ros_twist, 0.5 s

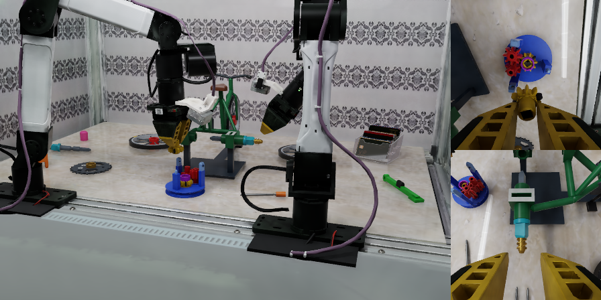R 302 -151 126, -4 62 -78, 100 6 0, 32. L 150 24 117, 3 -5 -100, -99 16 -4, 17. Camera -865 -412 398, 92 29 -27, 30 -95 1

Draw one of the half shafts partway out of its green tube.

right_twist: {linear: {x: -0.001, y: 0.000, z: -0.001}, angular: {x: 0.00, y: -0.01, z: 0.01}}
right_gripper: {position: 0.033}
left_twist: {linear: {x: 0.002, y: -0.045, z: -0.055}, angular: {x: 0.00, y: 0.00, z: -0.21}}
left_gripper: {position: 0.000}
